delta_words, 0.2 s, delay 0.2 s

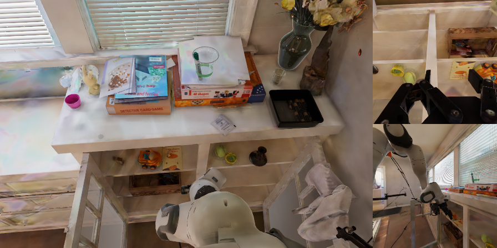R 56 925 376, -1 89 46, -100 2 -5, 68. Camera 1135, 1 80 60, 100 -1 0

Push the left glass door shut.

R left 50 up 33 near 19 ccw 6 tipright 1 open 1
